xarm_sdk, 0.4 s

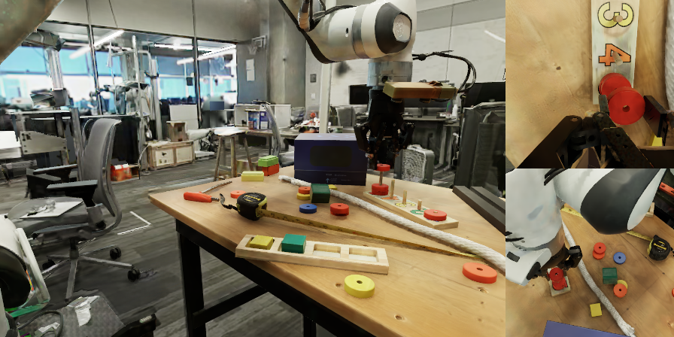R 740 58 83, 0 0 -100, -90 45 0, 36. Camera 63 -305 233, 62 75 -21, 77 -64 -2
arm.set_servo_cartesian([739.7, 57.8, 82.9, 179.9, -0.1, -116.5])
arm.set_gripper_position(366)

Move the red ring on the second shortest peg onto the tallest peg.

arm.set_servo_cartesian([740.7, 60.2, 80.3, 180.0, -0.2, -116.4])
arm.set_gripper_position(0)
